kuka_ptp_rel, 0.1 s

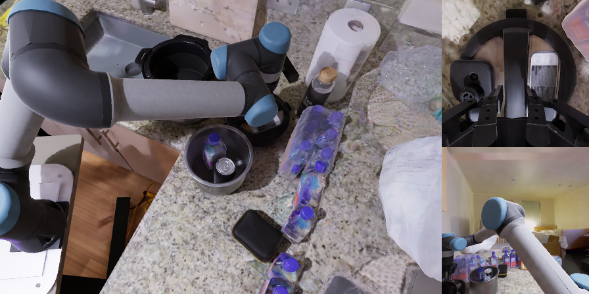R joints -165 -48 71 -115 -87 -3, 686 339 112, 1 6 -100, 32 -95 -5, 28. Camera 516 -208 878, 3 45 -89, 100 -7 0

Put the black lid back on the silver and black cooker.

PTP_REL {A1 0.00, A2 -0.06, A3 0.10, A4 -0.03, A5 0.00, A6 0.00}
GRIP(0.4)
